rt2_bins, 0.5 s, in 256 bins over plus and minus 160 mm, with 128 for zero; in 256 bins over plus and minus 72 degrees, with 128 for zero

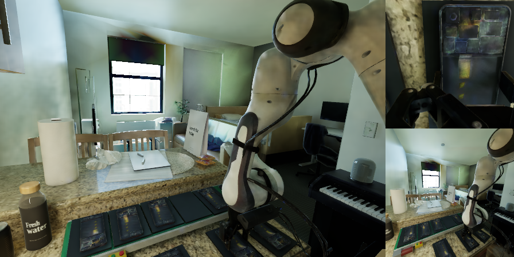R 397 37 19, -2 -1 -100, 2 100 -1, 75. Camera -20 470 547, 85 -48 -20, -48 -87 4

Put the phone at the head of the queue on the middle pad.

0 128 128 128 128 128 128 76
